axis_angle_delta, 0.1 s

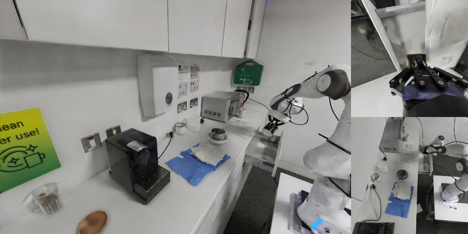R 292 -541 99, 27 -27 -92, 93 -16 32, 19. Camera 228 786 590, 60 -72 -36, -77 -64 -1

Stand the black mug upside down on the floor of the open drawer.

position: 0.6 -5.1 -2.0; rotation: -0.69 0.69 0.20 12.3; gripper: 0.0
